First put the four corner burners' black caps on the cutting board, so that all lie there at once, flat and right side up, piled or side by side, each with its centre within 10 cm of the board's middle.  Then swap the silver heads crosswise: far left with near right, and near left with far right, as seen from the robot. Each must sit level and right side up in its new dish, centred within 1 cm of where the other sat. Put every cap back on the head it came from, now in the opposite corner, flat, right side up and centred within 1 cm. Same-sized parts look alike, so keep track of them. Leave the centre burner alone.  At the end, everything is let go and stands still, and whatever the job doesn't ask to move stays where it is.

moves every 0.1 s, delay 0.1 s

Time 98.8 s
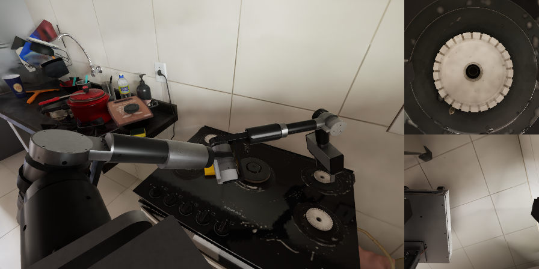C534 R640633213502600503563501423082e623634168 L628646394540591505512501401082e513589366 E551534

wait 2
L500506501
L499513502
L498513501
L499512500
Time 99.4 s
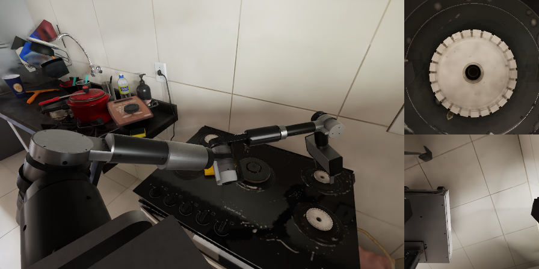C534 R640633213502600503563501423082e623634168 L628648394541591505512500401082e512590365 E551534

L500509500
L499507500
L500504500500500500473
L500502500500500500473
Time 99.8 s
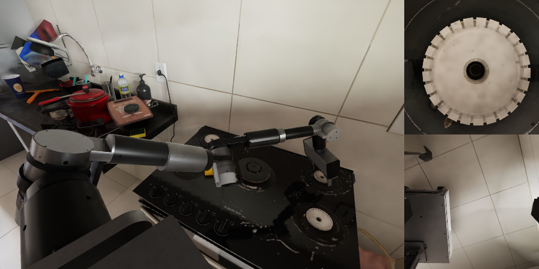C534 R640633213502600503563501423082e623634168 L628652394540591505512500401075e512592365 E551534

L500500500500500500488
L500500500500500500488
L500499500500500500488
hold
L500495499
L500491500
L498482500
